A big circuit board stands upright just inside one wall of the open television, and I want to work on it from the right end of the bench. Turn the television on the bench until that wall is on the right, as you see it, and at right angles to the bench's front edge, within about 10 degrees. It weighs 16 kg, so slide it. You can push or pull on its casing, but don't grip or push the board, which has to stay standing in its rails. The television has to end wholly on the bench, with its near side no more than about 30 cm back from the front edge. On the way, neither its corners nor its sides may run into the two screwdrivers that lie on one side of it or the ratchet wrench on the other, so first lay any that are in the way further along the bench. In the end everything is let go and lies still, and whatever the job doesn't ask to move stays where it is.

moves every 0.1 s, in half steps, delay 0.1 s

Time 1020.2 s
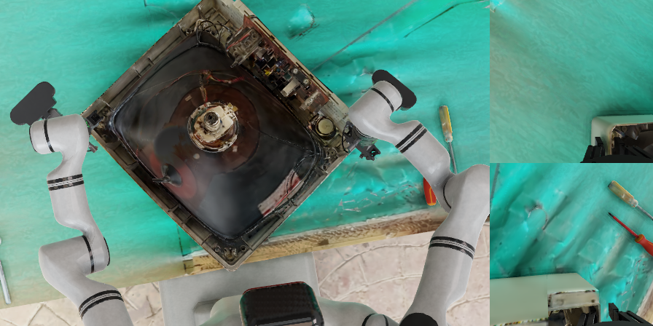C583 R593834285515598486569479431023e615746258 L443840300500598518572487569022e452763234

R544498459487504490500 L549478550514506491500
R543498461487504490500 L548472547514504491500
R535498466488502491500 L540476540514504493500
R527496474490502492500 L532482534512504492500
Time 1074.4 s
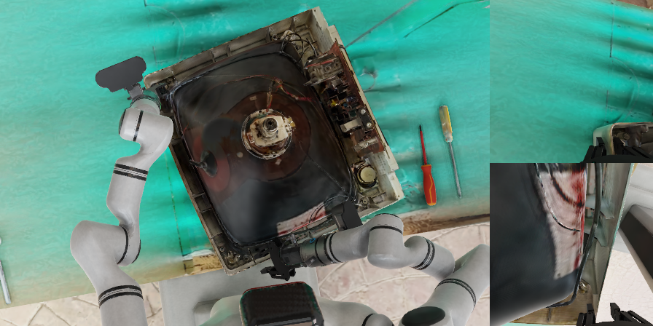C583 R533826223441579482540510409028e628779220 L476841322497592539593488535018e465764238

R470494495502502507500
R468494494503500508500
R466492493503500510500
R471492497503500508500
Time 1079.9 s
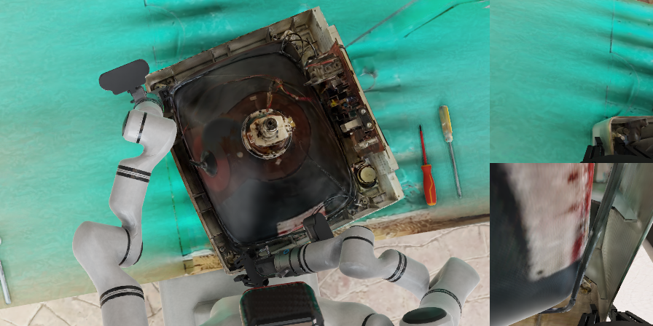C583 R521837218437575482541512409018e621786212 L477842320497593538593488536023e466765238

R480478593520516508500 L576484532508508484500
R483486575517512507500 L574478529510508485500
R484490567515512506500 L572480524508508484500
R481486581519514507500 L571484526508508484500
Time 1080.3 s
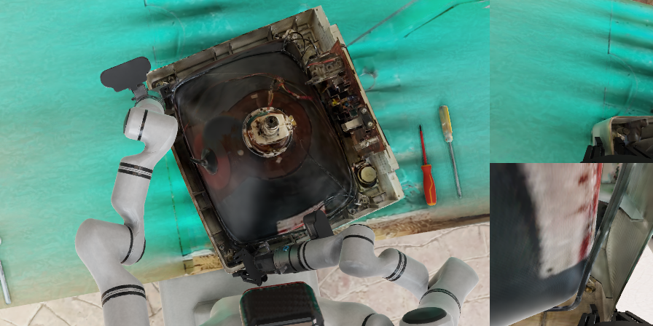C583 R521836221436575483539513409019e620786212 L478842322498592538593488535023e467764239

R483488571517514507500 L573482527508506484500
R487484570517514507500 L581482530509508482500e512490509
R487484570515512506500 L574482529510508485500e510488508
R485488570515512506500 L587482534510510480500e511486511
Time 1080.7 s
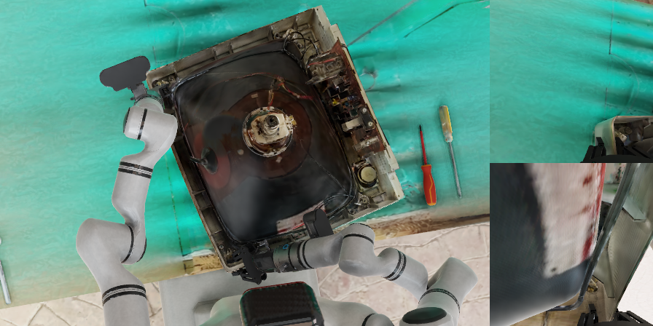C583 R520836222436575484539513409023e620786212 L478842322497593538593489535019e467763239

R483490571517514507500 L576476530509508482500
R483490571517514507500 L609478545511512477500e522482515
R487486572517514507500 L576480532508508484500e511484511
R482492583517516507500 L611474546513512477500e520480514
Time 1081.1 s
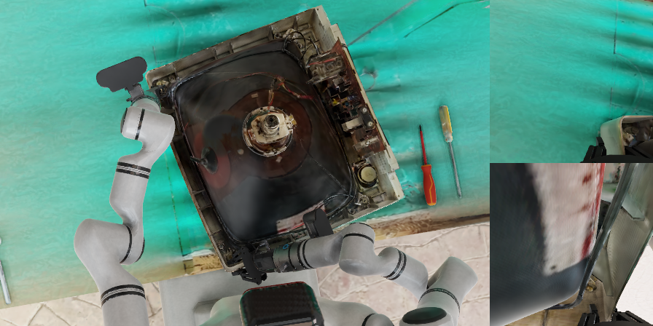C583 R520835222436575484539513409020e620786212 L478842322498593537593489534019e467763239

R483492575517514507500e501498509 L579472533513508484500
R481494591519518505500e499498513 L596470540514508480500e511496504
R486498589517518505500e499498513 L577472533512508485500
R485506604520520504500e498498516 L576468532513508484500
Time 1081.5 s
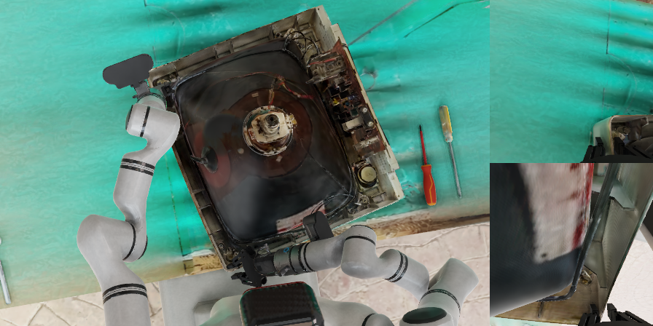C583 R519834221434573484537514408019e620786212 L478842323497593538593489534022e468761240

R493504594519516501500e499498513 L576470532513508484500
R497506595520518499500e499498513 L577470535513510484500
R498506598520518499500e500498511 L576472536515510484500
R500500500500500500500 L500500500500500500500
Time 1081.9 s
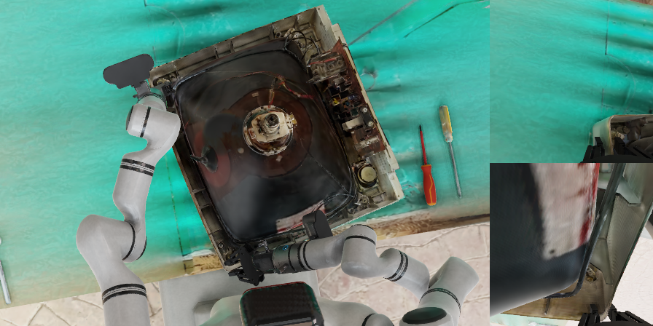C583 R519830214433572479540510409018e620786212 L478842322497593538594489533020e468761240

R500500500500500500500 L500500500500500500500
R502492473496494500514
R503496475496496500500
R503502499500500500494
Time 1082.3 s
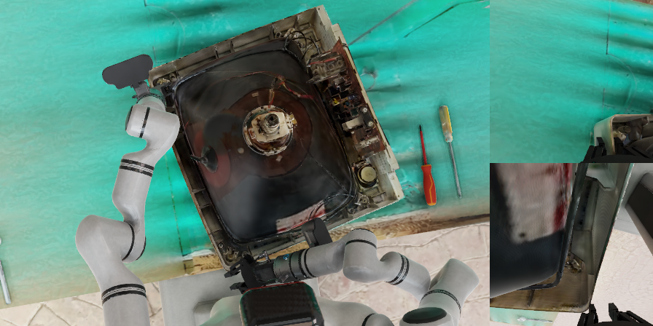C583 R519830215433571479540511409030e620786211 L478842322497593538594489534018e468762240

R503502499501500498487
R503502499501500498492
hold
hold
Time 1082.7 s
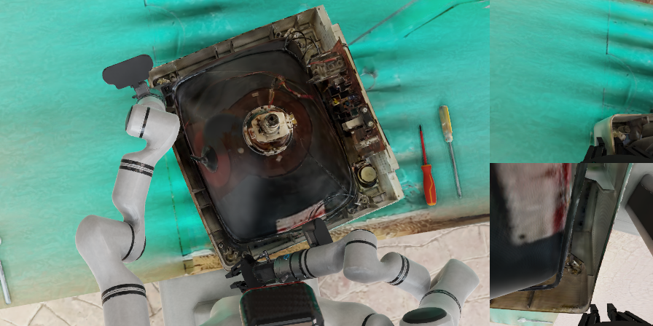C583 R519830215434572479540511409018e620786211 L478842322497593538594489534018e467762240

hold
hold
R504484501500500500510
R507466505500502500510
R518476520503502497507
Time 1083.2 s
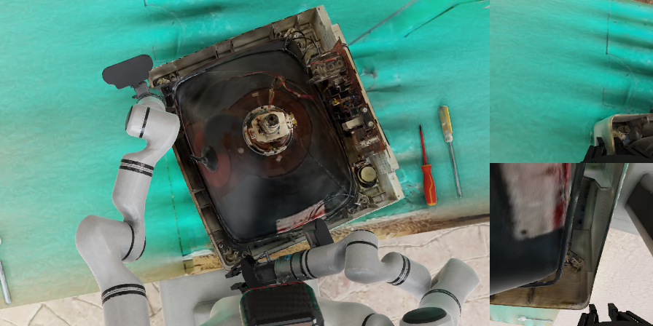C583 R519827215433571480539511409026e621786212 L478842322497593538594489534018e467762240

R527494530506504496500
R532504534507504494500
R532506532507504494500
R522518521503502497500
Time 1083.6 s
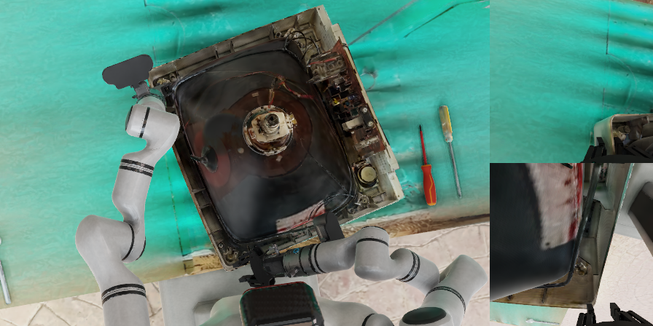C583 R525826222435574485537514408028e623784213 L478842322497593538594489534018e467762240

R510528508
R504532500e499506474
R502528501e497508475
R498518499
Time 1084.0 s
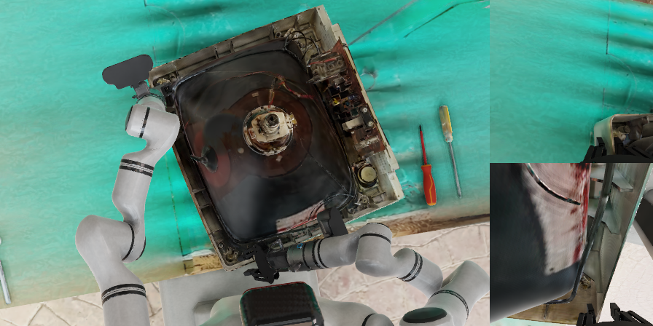C583 R526832223435575485538514408028e625784211 L478842322497593538594489534018e467762240

R497512501
R499514504
R498514506
R499508504
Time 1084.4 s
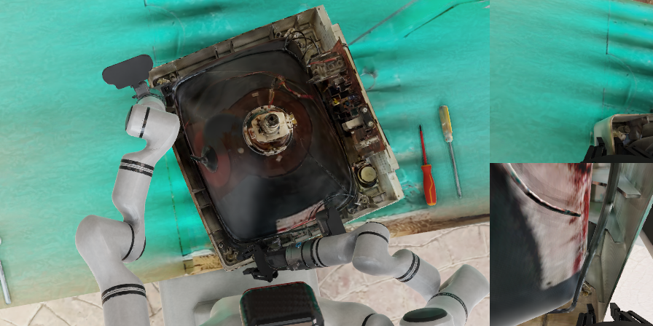C583 R526835223435575485537514408028e624784209 L478842322497593538594489534018e467762240

R496508505500502500489
R495510507500502500489
R495508507500500500493
R499502504
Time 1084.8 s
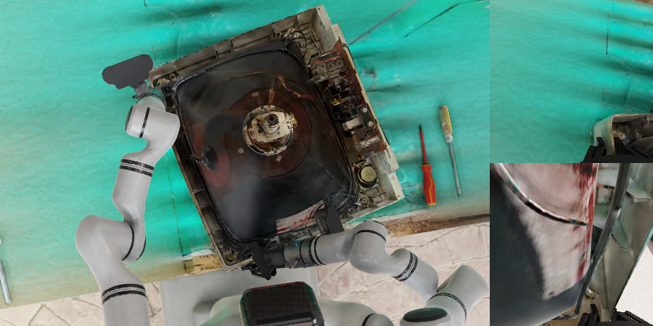C583 R526837224435575485537513408018e624785209 L478842322497593538594489534018e467762240

hold
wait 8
R495498517506502502500 L519496505502502494500
R490500531509506504500 L538496513504504491500
R486498542509508504500 L553496519505506487500
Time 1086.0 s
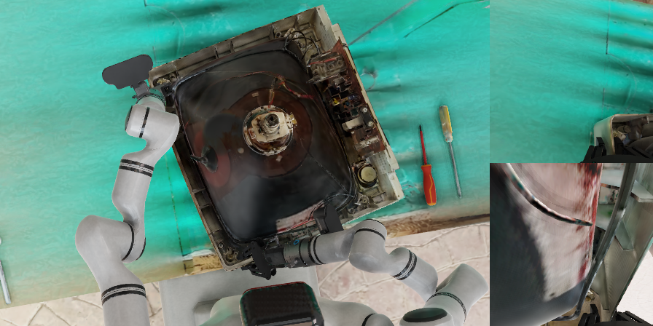C583 R526837224435575485537514408018e623785209 L478842322498593537594489533019e467761240

R488490553511510504500 L568488525508506484500
R484494562514510503500e490506505 L571482522508506484500
R489490560514510503500 L575476521508506484500
R487492566516512504500e494504504 L583476524509506482500e512500503
